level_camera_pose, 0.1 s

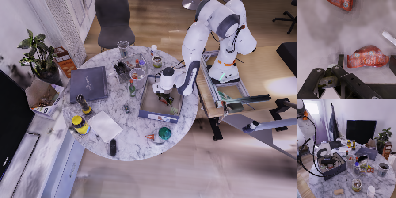R 121 1127 683, 0 100 1, 78 0 -63, 74. Camera 1136, 0 85 53, 100 0 0
R530782421500600501578500437074

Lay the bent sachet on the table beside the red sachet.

R530782421500600501578500437071
